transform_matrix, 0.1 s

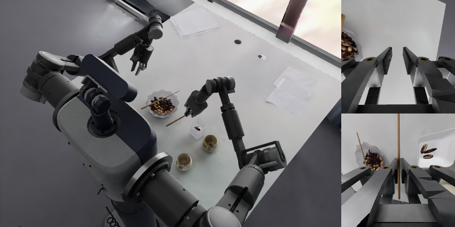R 451 74 123, 5 33 -94, -19 -92 -34, 5. L 439 445 163, -27 24 -93, -6 96 26, 25. Camera -158 -403 1240, 41 40 -82, 70 -71 0
right matrix: 0.981 -0.189 0.045 0.451 -0.193 -0.923 0.333 0.074 -0.021 -0.336 -0.942 0.123; gripper: 0.005
left matrix: -0.962 -0.062 -0.266 0.439 -0.128 0.962 0.239 0.445 0.241 0.264 -0.934 0.163; gripper: 0.025

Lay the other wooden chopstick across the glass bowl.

right matrix: 0.978 -0.195 0.074 0.444 -0.209 -0.887 0.412 0.153 -0.015 -0.419 -0.908 0.112; gripper: 0.001
left matrix: -0.962 -0.062 -0.267 0.439 -0.128 0.962 0.239 0.445 0.242 0.265 -0.934 0.163; gripper: 0.024
